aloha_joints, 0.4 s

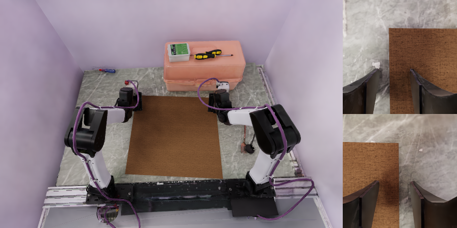R joints 17 108 49 18 18 13, 431 -219 29, 78 -8 -61, -8 -100 2, 46. L joints -12 113 55 19 -6 -4, 467 222 22, 78 -6 -62, -8 -100 0, 46. Camera -82 22 875, 48 0 -88, -3 -100 -2
[-0.202, 1.974, 0.966, 0.331, -0.104, -0.069, 0.53, 0.300, 1.879, 0.850, 0.319, 0.311, 0.221, 0.54]

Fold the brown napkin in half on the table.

[-0.188, 2.000, 0.967, 0.395, -0.089, -0.050, 0.53, 0.289, 1.908, 0.843, 0.387, 0.303, 0.214, 0.53]
